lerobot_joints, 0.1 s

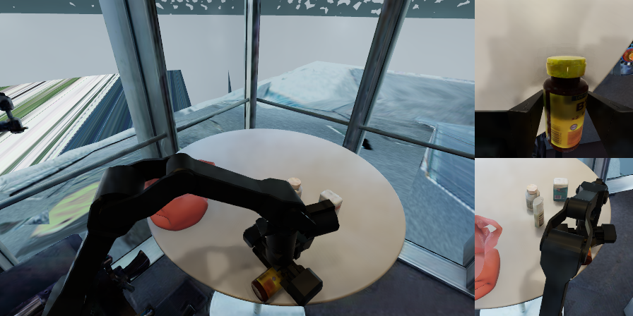R joints -34 124 92 -55 -4 -20, 354 -227 38, 9 2 -100, -23 -97 -4, 44. Camera 67 -365 561, 63 56 -54, 66 -75 -1
{"j1.pos": -34.2, "j2.pos": 123.7, "j3.pos": 92.5, "j4.pos": -55.3, "j5.pos": -3.8, "j6.pos": -20.4, "grip.pos": 52}

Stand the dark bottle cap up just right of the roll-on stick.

{"j1.pos": -35.8, "j2.pos": 114.2, "j3.pos": 82.3, "j4.pos": -42.4, "j5.pos": -9.0, "j6.pos": -21.2, "grip.pos": 37}
